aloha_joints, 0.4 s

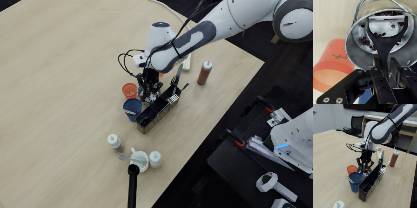R joints -5 45 27 -101 8 142 -101, 596 284 68, -12 37 -92, -95 -32 0, 22. Camera 211 593 921, 32 -32 -89, -69 -72 0
[-0.079, 0.788, 0.465, -1.769, 0.138, 2.477, -1.761, 0.25]

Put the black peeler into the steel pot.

[-0.082, 0.790, 0.471, -1.762, 0.138, 2.472, -1.752, 0.00]
